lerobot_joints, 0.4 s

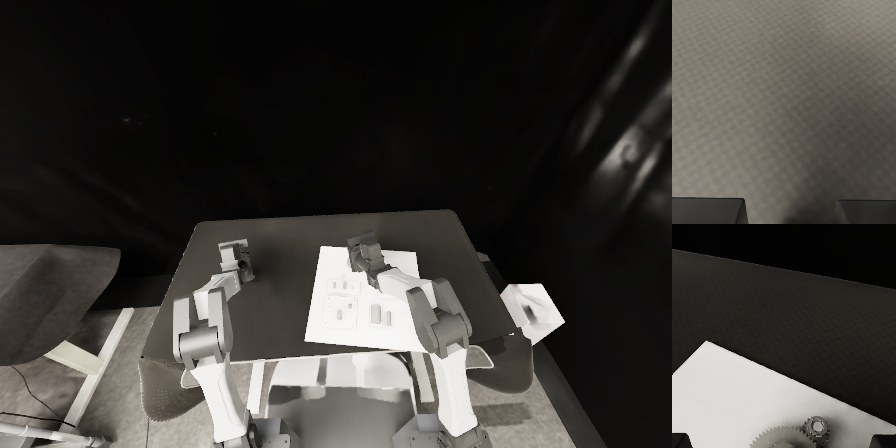R joints 20 126 82 14 0 0, 548 -49 37, 82 30 -49, 35 -94 0, 30. L joints 12 120 77 1 -1 0, 511 360 16, 73 16 -67, 21 -98 -1, 11. Camera -58 20 865, 70 0 -72, -2 -100 -2
{"right_j1.pos": 20.2, "right_j2.pos": 125.7, "right_j3.pos": 82.2, "right_j4.pos": 14.2, "right_j5.pos": 0.0, "right_j6.pos": -0.2, "right_grip.pos": 40, "left_j1.pos": 11.9, "left_j2.pos": 119.5, "left_j3.pos": 76.6, "left_j4.pos": 1.2, "left_j5.pos": -0.5, "left_j6.pos": 0.2, "left_grip.pos": 15}

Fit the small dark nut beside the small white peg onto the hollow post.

{"right_j1.pos": 20.2, "right_j2.pos": 126.4, "right_j3.pos": 82.0, "right_j4.pos": 14.4, "right_j5.pos": 0.1, "right_j6.pos": -0.3, "right_grip.pos": 0, "left_j1.pos": 11.9, "left_j2.pos": 119.5, "left_j3.pos": 76.6, "left_j4.pos": 1.2, "left_j5.pos": -0.5, "left_j6.pos": 0.2, "left_grip.pos": 0}
